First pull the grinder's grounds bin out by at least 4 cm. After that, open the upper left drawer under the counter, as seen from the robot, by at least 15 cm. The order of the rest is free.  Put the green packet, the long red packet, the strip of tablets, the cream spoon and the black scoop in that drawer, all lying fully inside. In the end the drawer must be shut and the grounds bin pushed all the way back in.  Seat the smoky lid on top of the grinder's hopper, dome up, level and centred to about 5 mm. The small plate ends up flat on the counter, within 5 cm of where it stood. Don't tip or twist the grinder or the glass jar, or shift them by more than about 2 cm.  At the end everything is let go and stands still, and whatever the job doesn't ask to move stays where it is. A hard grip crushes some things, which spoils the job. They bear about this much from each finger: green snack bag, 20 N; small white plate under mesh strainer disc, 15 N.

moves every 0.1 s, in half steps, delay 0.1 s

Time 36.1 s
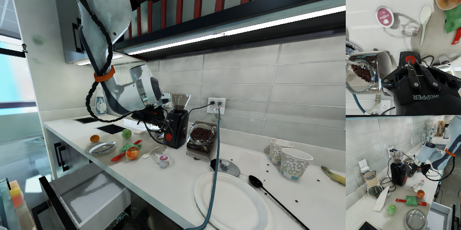C512 R491558396527588538419500558015e436430299

hold
R500502504
R500502504
R500502504
R502500504
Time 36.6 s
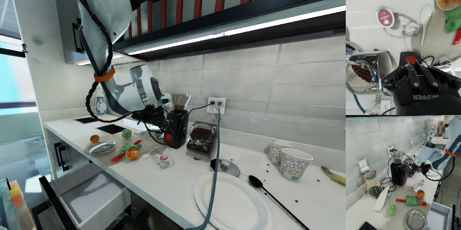C512 R491559396527588538419501558015e436430299

R502500504
R502500504
R502500504
R504500502e504502500
R506500502498498500500e504502500
R506504500496494498500e502502502
R506506498492490495500e502502504
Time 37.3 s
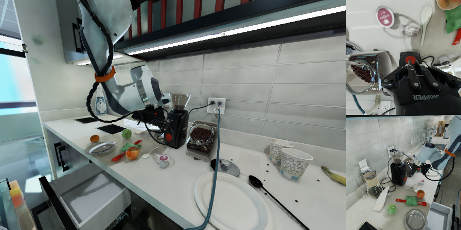C512 R492559396527589537418501557015e437430299

R506510496490486493500e499502508
R508512495486482493500e499502512
R511516493482480493500e497502514
R513518493481476491500e497502516
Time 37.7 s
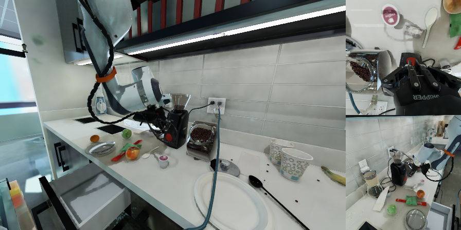C512 R493561396528590534414507551015e437430301

R511518491479474490500e497504518
R511520491477470490500e497504520
R511522489475468492500e494504522
R509522487472464494500e494504524
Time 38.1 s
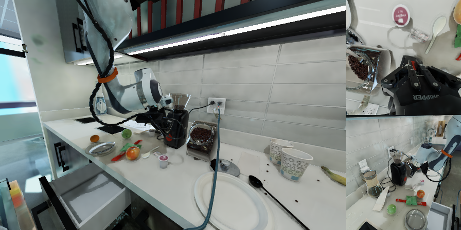C512 R495564394528592527408517537015e436431303

R507522486472462494500e492504523
R505522484470460496500e492504523
R503522484470458496500e490504523
R501520484470456498500e490504525
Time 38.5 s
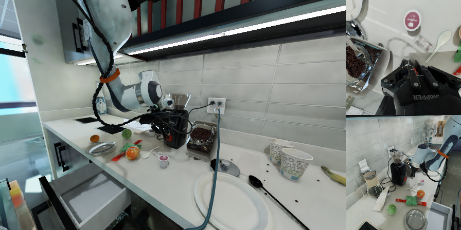C512 R495568391526595518404523515015e435431307

R499520484472454500500e488504525
R495518484474454502500e486504525
R493518485474454504500e486504525
R489516485475454506500e486504523
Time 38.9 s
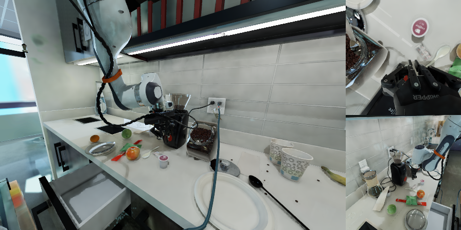C512 R494571389522597509403523489015e433432311

R487514489477454508500e486504523
R487512489479454509500e484504523
R485510491481454509500e484504521
R484508493483456511500e484504521
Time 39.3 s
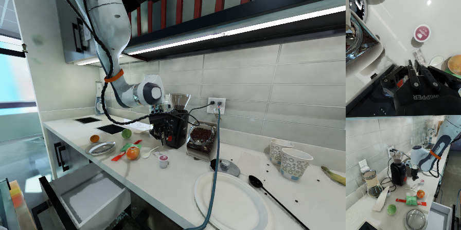C512 R491573387516599502408516464015e431432314

R482508495485458511500e487504519
R482506497487460511500e487504517
R484504497489464511500e487502515
R484504497491468511500e487502513
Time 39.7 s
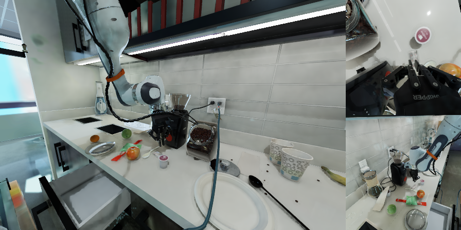C512 R488575386511599497417507444015e428433317

R486502499493472510500e489502511
R488500499495474508500e491502509
R492500501497480508500e493502508
R494500500498484506500e494502506
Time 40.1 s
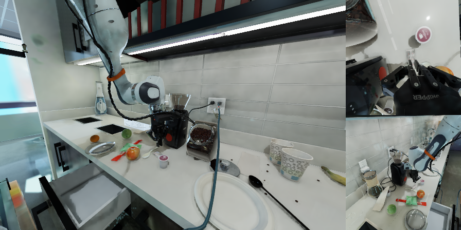C512 R485575386507600495426502433015e427433318

R498500500498490504500e498502504
R502500500500494504500e500502504
hold
R504498498
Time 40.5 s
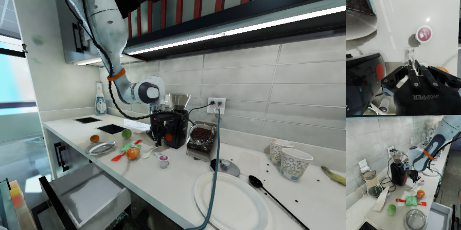C512 R484575386505600495429500429015e426433319

R506498498
hold
hold
hold
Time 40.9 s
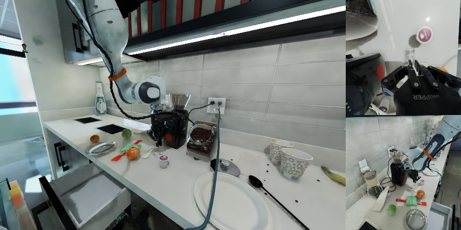C512 R485575386505600495429500429015e426433319

hold
hold
R496528506500500500540
R491548509500500500540
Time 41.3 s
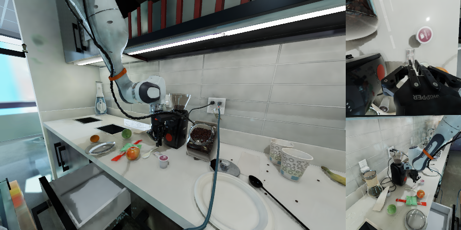C512 R485575386504600495429499429018e426434320

R491562513500500498540
R493560518502502498532
R497554518502502496523
R501544516504502496515
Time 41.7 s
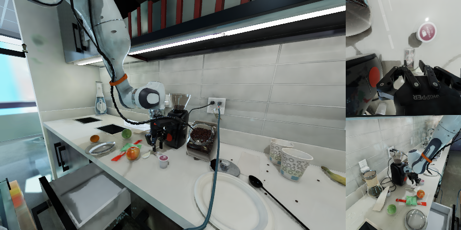C512 R483583386503600493430497429052e428437323

R503536514504504496506
R503524512504504496500
R503520512504504496500
R501518512504504496500
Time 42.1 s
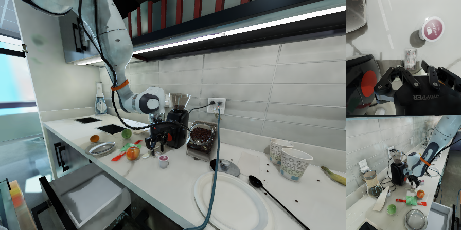C512 R483588386504600493430497428058e430439326

R501514510504504496500
R501514510504504496500
R499512510506504496500
R499510510506504498500
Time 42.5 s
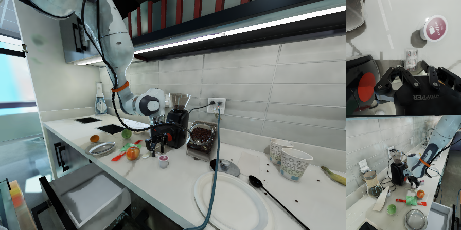C512 R483590386504600493430498428058e430440327

R499510510504504498500
R499508510504504498500
R499508510504504498500
R499508510504504496500
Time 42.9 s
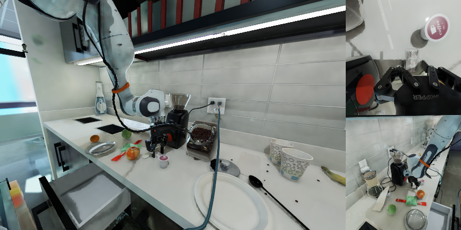C512 R483591386504600493430497429058e430441328

R499508510504504496500
R499508508504504498500
R499508508504504498500
R499508508504504498500
R497508508504504498500
R497508508
R496508504
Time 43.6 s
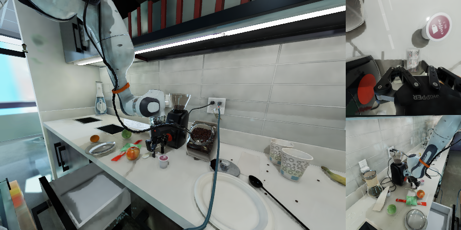C512 R484591387505600494429499430058e431441328

R496508500
R496508498
R496508500
R496508500
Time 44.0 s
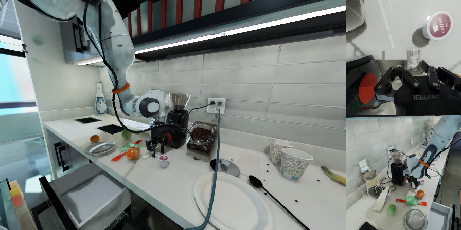C512 R484591388504600494429499430058e431441328

R496508500
R496508500
R496508500
R496508500
R496508500
R496498500
R496490500
R496490500500500498472
R496490500500500498472
R496492498500498500475
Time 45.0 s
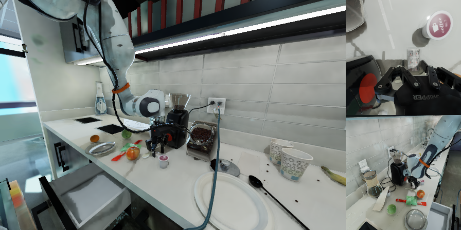C512 R484590388505600495428500430047e431441328

R496490494500498500484
R494492494500498500493
R497492492500498500495
R497492492500498500495
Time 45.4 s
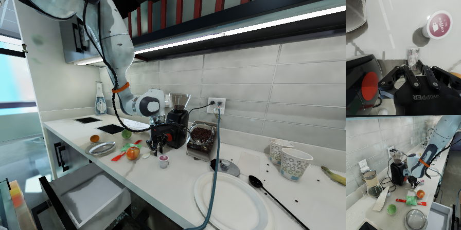C512 R484590388505600495428500430035e430441328

R497492492500498500495
R497492492
R497492492
R497492492
R497492492
R497476492
R497462492
R495430490
R493400485
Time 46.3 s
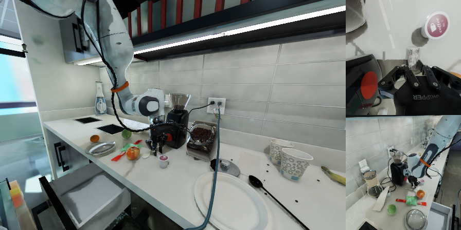C512 R483588388505600496428501430035e429439325

R488374477
R484360469
R488390469
R492428471
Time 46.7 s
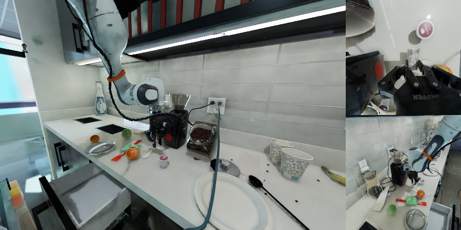C512 R482572387504600497428501431035e425433318

R496464476
R499486482494498500490
R503494486494498500490
R505494492
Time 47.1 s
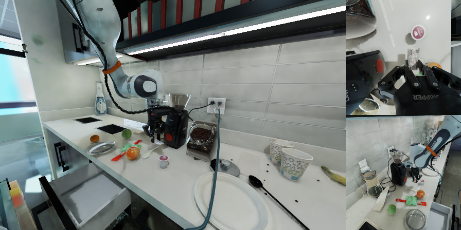C512 R481569384504600496428500430035e422429314

R504492498
R502492502
R502492506
R502494506
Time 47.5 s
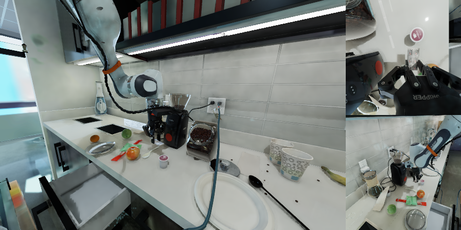C512 R481568383504600495429500430035e422429313

R502496504
R504500504
hold
hold
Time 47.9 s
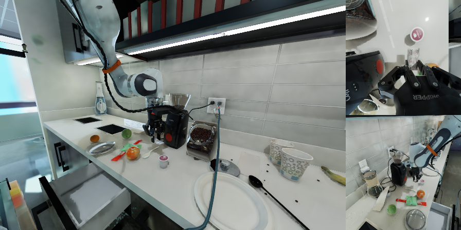C512 R481567384505600495429500430035e422429313

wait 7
R473500492498516498490
R445496482496530494490
R443494480496526494490
R424490470496528494490
R415484462498532494490
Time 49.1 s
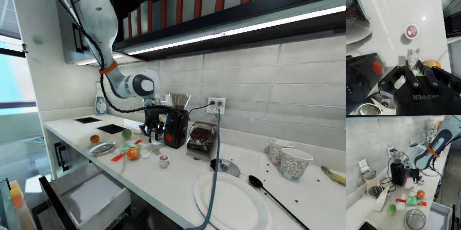C512 R475569384506599492420500440035e420428313

R415480456498532494490
R407478451500532494490
R404478449500532494490
R400478446500534496490
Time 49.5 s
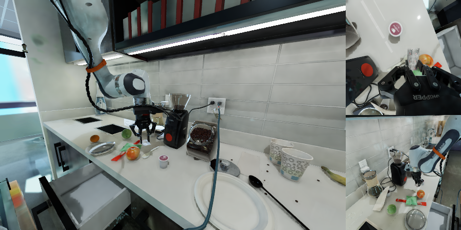C512 R464568380508599488411502454035e415426309

R396480446498534496490
R394480448498534494490
R391482450498534494490
R421484458500524496490
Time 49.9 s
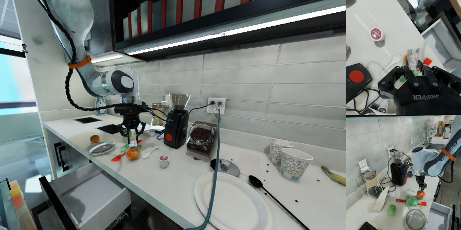C512 R450567375508598485404503471035e411423304

R421490458500522496490
R421494456500524494490
R409500453500528494490
R425498460500522496490
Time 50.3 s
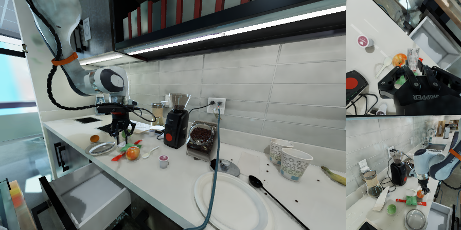C512 R439567371508598483402505483035e408422300

R425504460500522496490
R423510458500524496490
R411518455498526496490
R429512463500520496490
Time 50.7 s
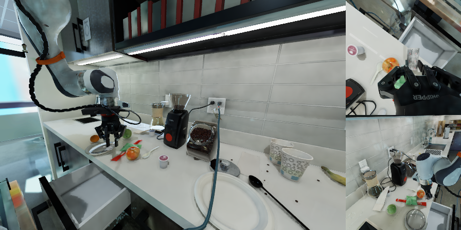C512 R429570367509598480400508495035e406421299

R426520464502518498490
R426528466502520498490
R418540466504522498490
R432534473504518500490
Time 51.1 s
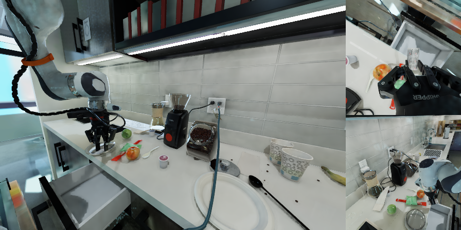C512 R419573363510597478401511504035e404422299

R434548473506516500490
R438562473508516501490
R436576471508516499490
R450562474506512498490
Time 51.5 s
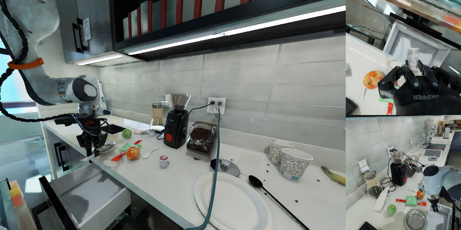C512 R411580360509597479401512512035e403423303

R462570475508506497490
R474578478514504495490
R476590474517502493490
R480574472512502497490
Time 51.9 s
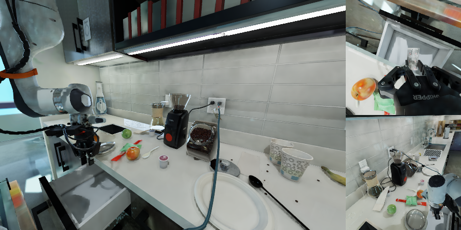C512 R407590358514598484402516515035e403426312

R478578472510502501490
R481584481510502501490
R483586485512502499490
R485598489508502501490
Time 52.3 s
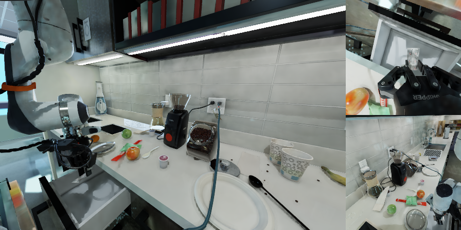C512 R406601355516598489403517516035e401433325

R486606493
R490594497
R494598500
R494600502
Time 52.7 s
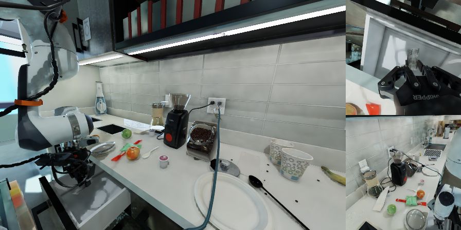C512 R405613354516598490403518517035e391444338

R494582500
R494578500
R494572500
R494548502502502502514
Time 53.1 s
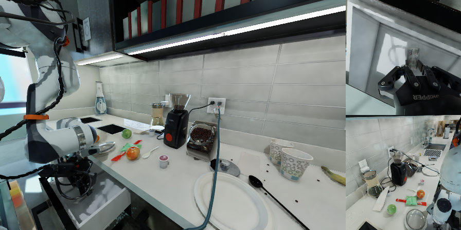C512 R405625354517598490403518516035e382457347

R492528501502502502514
R492510501504502504514
R490498501504504504506
R490460499504504504500
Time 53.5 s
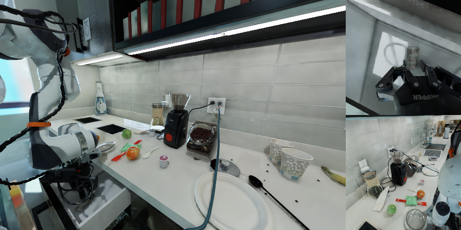C512 R405629354517598490403519515049e380461349

R488426497504504504500
R488394495504504504500
R489368489
R489352483500502506500e630332373
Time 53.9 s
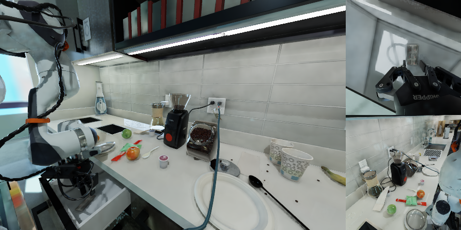C512 R405622357518598491403520517049e385454344

R488346479497500508500e637334350
R495336488493498512500
R504330494487498515500
R514326501481498517500
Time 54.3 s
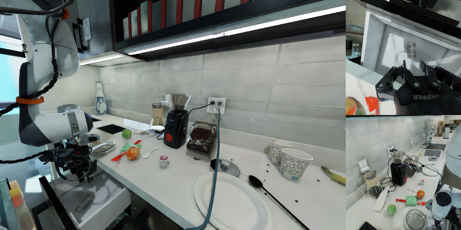C512 R404603358515598487403517518049e398436328

R520326503477496518500
R515372493483494515500
R505420488491494509500
R497464482498496506500
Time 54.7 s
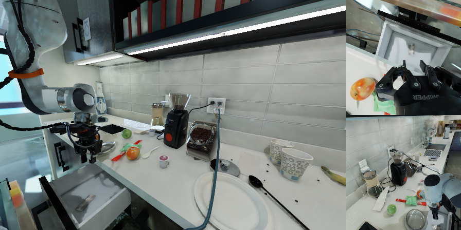C512 R407583362509597478402513517049e404425310

R494490477498496506500
R494498475498498506500
R496498478
R497496484
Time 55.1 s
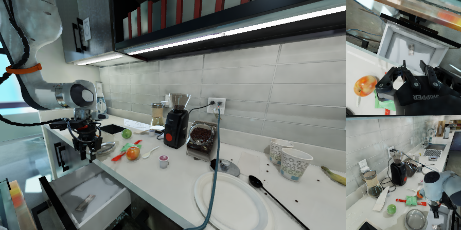C512 R407583360508597477402512516049e403424306

R499494492
R500492498
R500492500
R500496502
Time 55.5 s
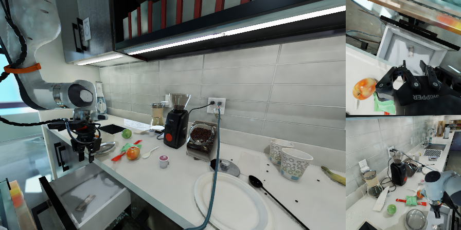C512 R407582359507597477402511515049e403423305

hold
hold
hold
hold
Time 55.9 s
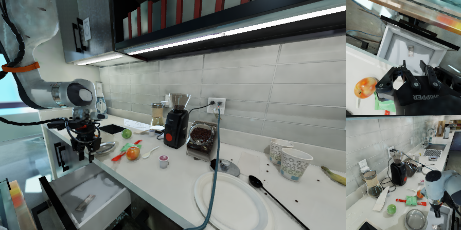C512 R407581359507597477402511515049e403423304

R529470516504506500486
R556438530508514503486
R581430542510516503488
R593434549510516503500
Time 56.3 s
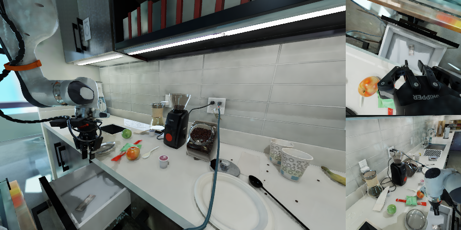C512 R412577361505598480403509520034e403422301

R593446549508514503500
R564468535504508502500
R563482537502508502500
R567490541502508502500
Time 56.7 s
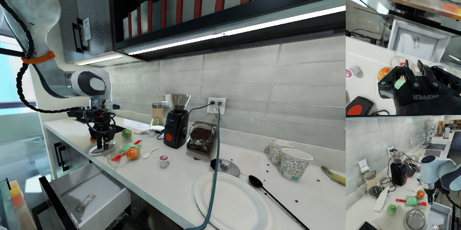C512 R422570367504599484404508526034e404421296

R581492548502510502500
R565500541500508502500
R571504543500508504500
R573508545500508504500
